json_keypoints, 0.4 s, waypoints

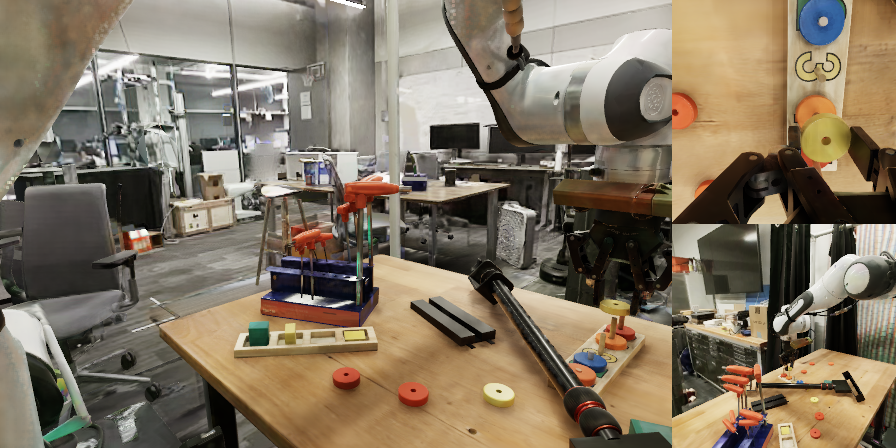R 689 -158 79, 0 0 -100, 2 100 0, 35. Camera 50 -299 315, 64 74 -21, 75 -66 -3
{"arm": {"points": [688.6, -158.4, 198.8, 688.4, -186.2, 78.9, 689.6, -130.8, 78.8]}}

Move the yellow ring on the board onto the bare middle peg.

{"arm": {"points": [657.5, -157.0, 195.6, 657.0, -167.5, 75.6, 657.4, -146.9, 75.6]}}
